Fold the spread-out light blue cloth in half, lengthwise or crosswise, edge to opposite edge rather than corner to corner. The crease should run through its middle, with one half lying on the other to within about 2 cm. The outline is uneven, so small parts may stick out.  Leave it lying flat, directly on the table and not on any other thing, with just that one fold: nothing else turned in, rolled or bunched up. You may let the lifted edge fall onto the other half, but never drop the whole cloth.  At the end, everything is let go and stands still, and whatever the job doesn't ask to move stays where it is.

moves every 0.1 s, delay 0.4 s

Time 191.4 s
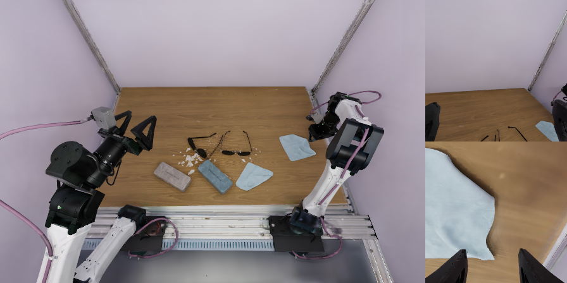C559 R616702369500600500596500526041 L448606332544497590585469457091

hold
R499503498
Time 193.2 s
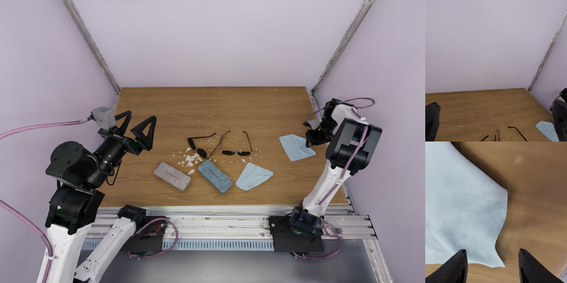C559 R615709366499600497597502525041 L448606332544497590585469457091

R500512501
R500512501
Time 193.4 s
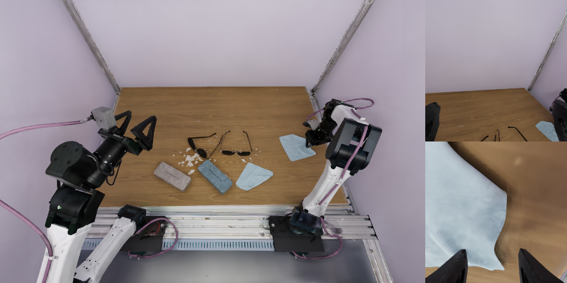C559 R615710366499600497597502525041 L448606332544497590585469457091

R500513501
R500515501
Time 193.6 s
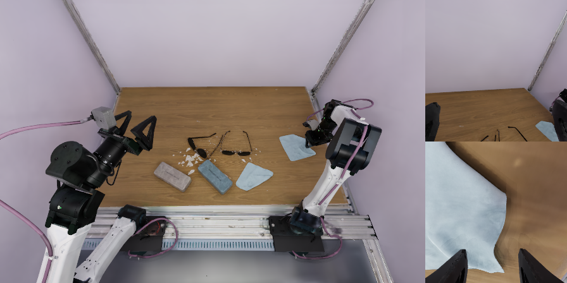C559 R615710366499600498597502525041 L448606332544497590585469457091

R499515500
R499516500
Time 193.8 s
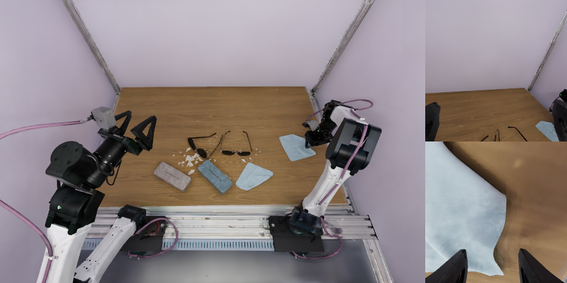C559 R615711366499600498597501525041 L448606332544497590585469457091

R500516500
R500515501
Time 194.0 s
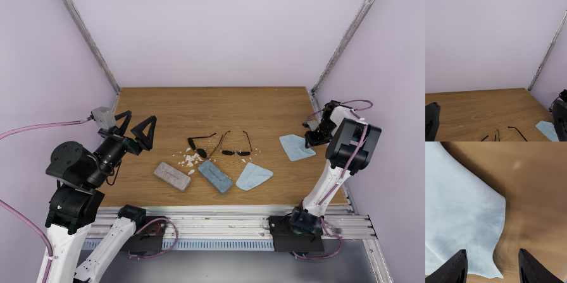C559 R615712366499600499597501525041 L448606332544497590585469457091

R499516500
R499518500
